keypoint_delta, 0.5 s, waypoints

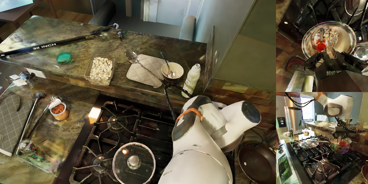R 270 760 329, -17 96 22, -82 -2 -57, 27. Camera 896, 1 80 60, 100 -1 0

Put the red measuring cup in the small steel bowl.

R498533512507499504500501498
